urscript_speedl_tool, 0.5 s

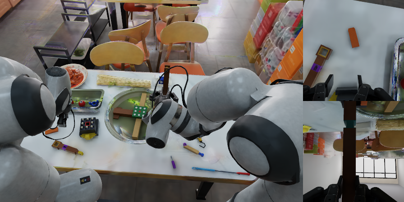R 69 722 658, 15 26 95, -99 0 16, 25. L -433 834 549, -25 97 2, -5 -3 100, 49. Camera 952, 0 78 63, 100 0 0

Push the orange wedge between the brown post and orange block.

speedl(in_tool([0.000, 0.000, 0.000, 0.00, 0.00, 0.00]), a=5) # right
rq_move(255) # right
speedl(in_tool([0.078, 0.028, 0.048, 0.13, 0.19, -0.32]), a=5) # left
rq_move(114) # left
